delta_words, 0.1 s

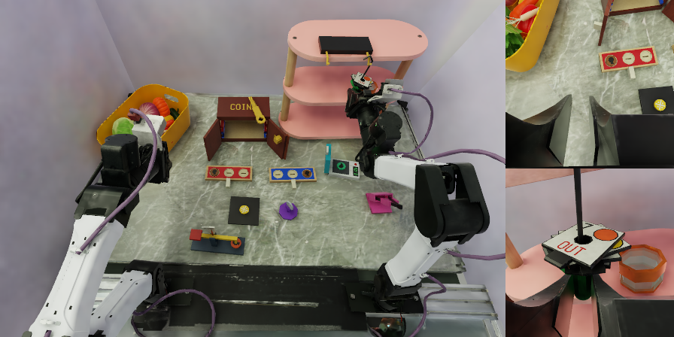R 304 580 656, -7 -25 97, 98 17 12, 18. L -223 612 421, 15 50 85, 98 -1 -17, 18. Camera 846, 1 83 55, 100 -1 0

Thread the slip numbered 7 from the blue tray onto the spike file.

R right 4 down 16 near 4 tipnear 1 close 18 L right 0 close 1
